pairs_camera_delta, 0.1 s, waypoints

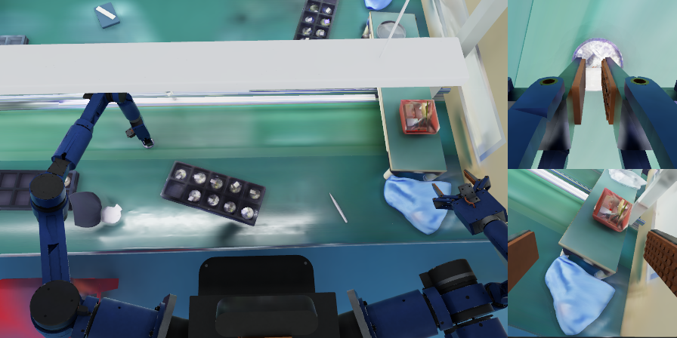R 515 28 1002, -5 -51 86, 88 -43 -20, 75. L -391 -103 1410, 0 37 93, -43 -84 33, 12. Camera 1295, 0 -38 -93

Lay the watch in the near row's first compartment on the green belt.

R: position x=+0 y=+0 z=+0 rotation rx=+0.1 ry=+0.0 rz=+0.1 | L: position x=+0 y=+1 z=+1 rotation rx=+0.1 ry=+0.1 rz=+0.1 grip=+13
